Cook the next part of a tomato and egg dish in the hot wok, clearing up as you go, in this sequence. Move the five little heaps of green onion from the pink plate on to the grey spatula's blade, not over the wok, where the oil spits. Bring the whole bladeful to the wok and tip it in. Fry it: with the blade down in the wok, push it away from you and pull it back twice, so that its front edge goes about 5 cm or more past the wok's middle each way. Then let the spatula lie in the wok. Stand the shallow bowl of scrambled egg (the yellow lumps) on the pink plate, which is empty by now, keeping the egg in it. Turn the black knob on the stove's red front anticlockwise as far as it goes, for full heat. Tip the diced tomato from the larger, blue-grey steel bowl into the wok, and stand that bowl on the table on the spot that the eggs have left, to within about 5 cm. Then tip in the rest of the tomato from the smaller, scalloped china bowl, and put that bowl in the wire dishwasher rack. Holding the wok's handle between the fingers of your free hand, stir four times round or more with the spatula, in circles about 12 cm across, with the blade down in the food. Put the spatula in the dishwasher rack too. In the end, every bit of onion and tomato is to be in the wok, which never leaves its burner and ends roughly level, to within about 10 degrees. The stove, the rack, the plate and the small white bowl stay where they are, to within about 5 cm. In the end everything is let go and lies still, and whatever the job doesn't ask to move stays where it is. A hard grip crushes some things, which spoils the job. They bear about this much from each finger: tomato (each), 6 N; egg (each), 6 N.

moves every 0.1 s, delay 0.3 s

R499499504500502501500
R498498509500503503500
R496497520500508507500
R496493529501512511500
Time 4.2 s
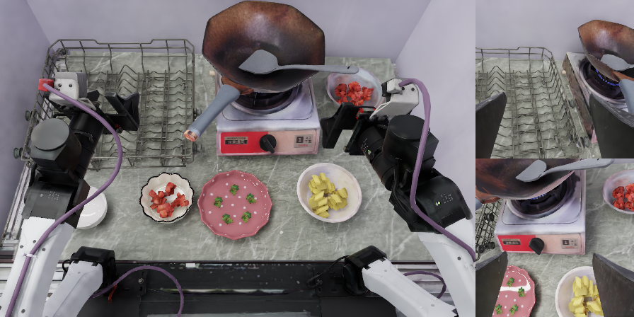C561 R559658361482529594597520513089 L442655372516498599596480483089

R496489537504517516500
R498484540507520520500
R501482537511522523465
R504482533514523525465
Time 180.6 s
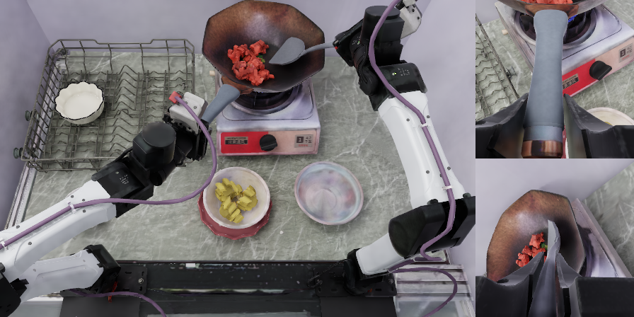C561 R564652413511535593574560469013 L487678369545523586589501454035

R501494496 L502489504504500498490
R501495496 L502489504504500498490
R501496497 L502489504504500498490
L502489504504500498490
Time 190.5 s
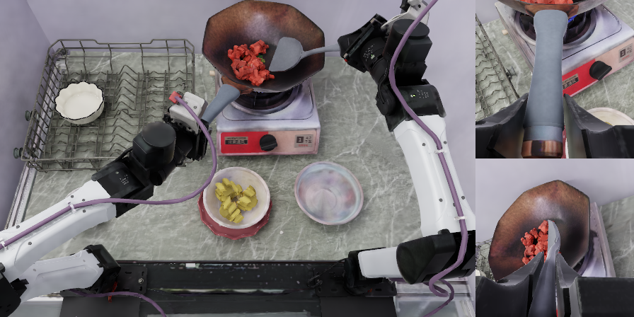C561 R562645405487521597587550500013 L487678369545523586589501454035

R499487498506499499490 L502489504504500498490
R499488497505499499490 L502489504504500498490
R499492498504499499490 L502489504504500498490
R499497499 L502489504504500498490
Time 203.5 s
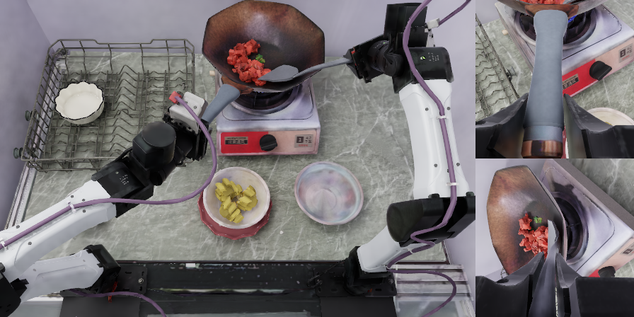C561 R569658403505564577546567441013 L487678369545523586589501454035

R490480529511497476490 L502489504504500498490
R484485537509497481490 L502489504504500498490
R480491541508497485490 L502489504504500498490
R478497539506498491490 L502489504504500498490
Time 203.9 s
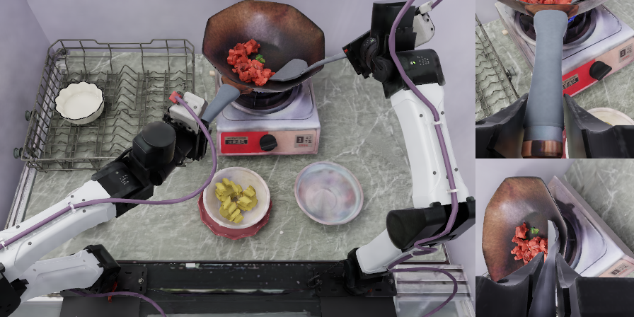C561 R567652405515553583563560451013 L487678369545523586589501454035

R474499535505497497490 L502489504504500498490
R471500529503496504490 L502490504504500498490
R471502524502496509490 L502490504504500498490
R475506516499497515490 L501489504504500498490
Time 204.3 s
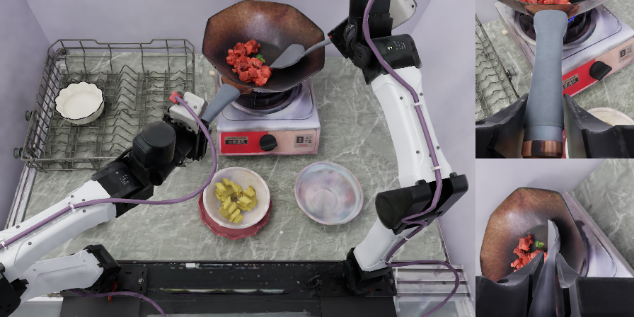C561 R561651416518547586571555455013 L487678369545523586589501454035

R478510509496498520490 L502489504504500498490
R483515501491498523490 L502489504504500498490
R486520494487498524490 L502489504504500498490
R491524489483498525490 L502489504504500498490
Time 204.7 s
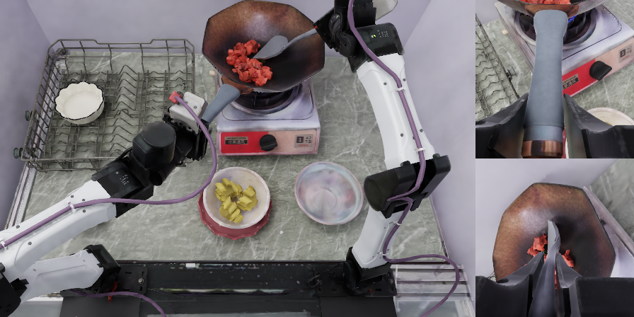C561 R554653424511548587568561458013 L487678369545523586589501454035

R491527484481497525490 L502490504504500498490
R495527479480497522490 L502490504504500498490
R500526474480497518490 L502489504504500498490
R504522468482497513490 L502489504504500498490
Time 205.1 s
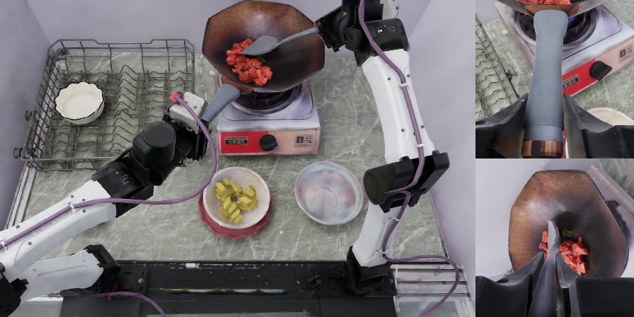C561 R554655424502556583553570452013 L487678369545523586589501454035

R511517465485498509490 L501489504504500498490
R518510461490500503490 L502489504504500498490
R525501457495502499490 L502490504504500498490
R529492453500503492490 L502489504504500498490
